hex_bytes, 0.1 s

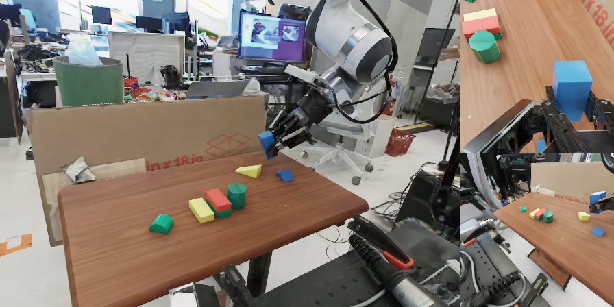R 116 258 648, -68 72 -15, -23 -1 97, 29. Camera 339, 3 40 92, 100 -8 0

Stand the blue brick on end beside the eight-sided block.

84877783E86D8BF7B4FEE
